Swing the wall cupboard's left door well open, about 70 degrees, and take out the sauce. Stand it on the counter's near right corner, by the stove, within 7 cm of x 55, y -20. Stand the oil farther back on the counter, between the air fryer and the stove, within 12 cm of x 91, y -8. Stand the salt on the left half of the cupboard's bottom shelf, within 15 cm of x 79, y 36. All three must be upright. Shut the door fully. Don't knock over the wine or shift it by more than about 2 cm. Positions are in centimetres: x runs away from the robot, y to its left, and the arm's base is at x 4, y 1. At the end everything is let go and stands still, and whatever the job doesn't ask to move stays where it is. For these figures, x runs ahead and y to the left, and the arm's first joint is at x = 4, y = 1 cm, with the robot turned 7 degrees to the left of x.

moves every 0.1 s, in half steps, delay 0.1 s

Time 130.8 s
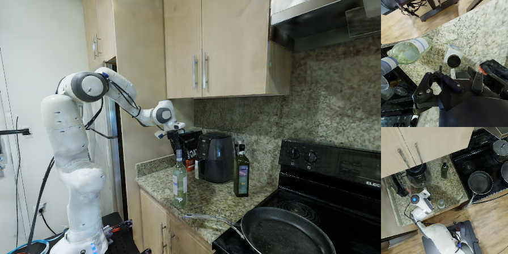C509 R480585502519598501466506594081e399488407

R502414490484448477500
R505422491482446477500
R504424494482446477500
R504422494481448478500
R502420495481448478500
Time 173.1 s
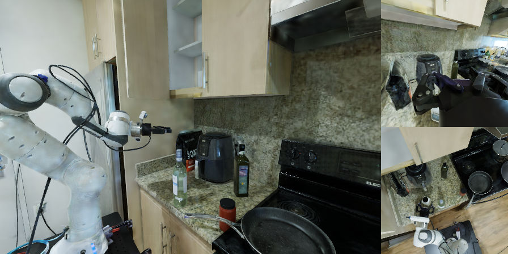C509 R475543489598506520520498402088e371496374

R468616549502500508500
R472620543503500507500
R474620539503500505500
R476622534503500505500
R479624530
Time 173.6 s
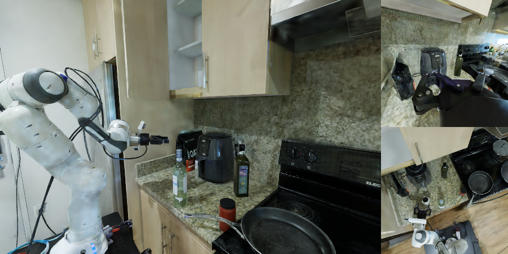C509 R470559496597508521522498402088e376491385

R482624527
R485622523
R487596520
R488588517
R490578516
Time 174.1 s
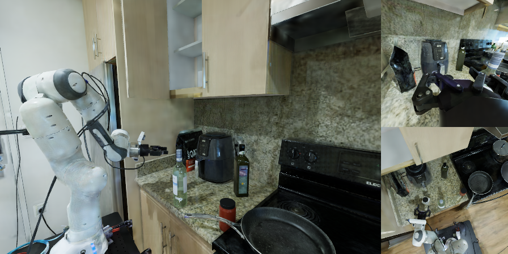C509 R468576498597509522522498402088e383488398

R490572516
R492566515
R492554515
R491548513
R491544513
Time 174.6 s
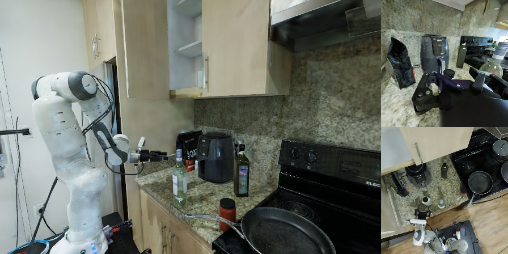C509 R468584498597509522522498402088e387488406

R490544512
R492544511
R492546511
R492546511
R491540509
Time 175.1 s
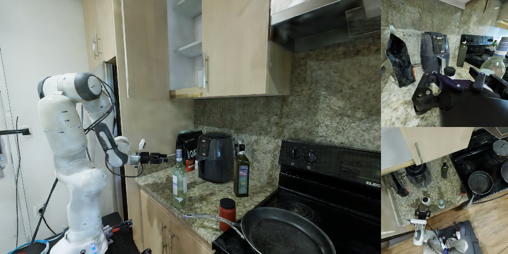C509 R468587499597509522522499402088e390488410

R491534509
R491528509
R491524509
R491524509
R491522509
